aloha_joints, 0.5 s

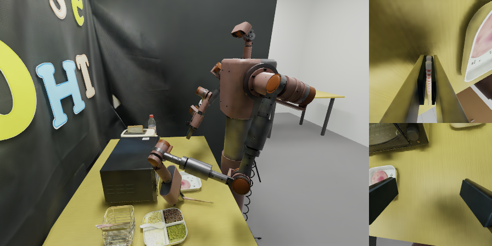R joints 129 -89 -142 -122 15 118 69, 303 -78 174, 49 16 -86, -6 -98 -21, 78. L joints -109 -79 117 -89 -44 113 -15, 381 300 24, -38 -26 -89, -26 -89 37, 5. Camera 438 981 652, -10 -93 -34, -99 11 0
[-1.900, -1.379, 2.040, -1.553, -0.772, 1.968, -0.256, 0.06, 2.255, -1.556, -2.485, -2.121, 0.268, 2.066, 1.209, 1.00]

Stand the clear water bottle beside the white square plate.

[-1.894, -1.380, 2.041, -1.549, -0.768, 1.959, -0.255, 0.20, 2.252, -1.556, -2.484, -2.121, 0.273, 2.061, 1.208, 1.00]
